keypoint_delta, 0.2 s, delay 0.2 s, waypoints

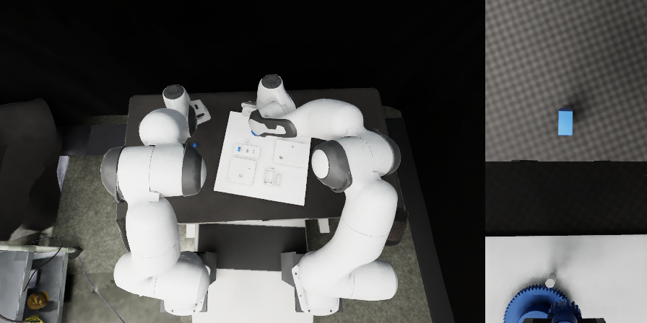R 92 1104 566, -1 100 -2, 98 1 -19, 14. L -233 1093 522, 0 100 -1, 91 0 42, 31. Camera 1173, 0 95 32, 100 0 0

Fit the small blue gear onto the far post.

R493508506517501502489500506 L499500499506500504498500500
